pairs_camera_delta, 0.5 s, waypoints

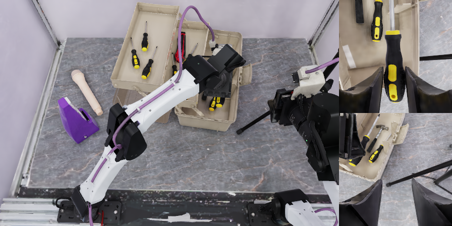R 299 -35 766, -14 -63 76, 99 -15 6, 46. L 169 -68 931, 33 -4 94, 94 10 -33, 29. Camera 962, -3 -50 -87

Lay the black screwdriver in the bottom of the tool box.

R: position x=+0 y=+0 z=+0 rotation rx=+0.4 ry=+0.3 rz=+0.4 grip=-1 | L: position x=+12 y=+20 z=+75 rotation rx=-2.5 ry=-1.6 rz=-2.3 grip=-29
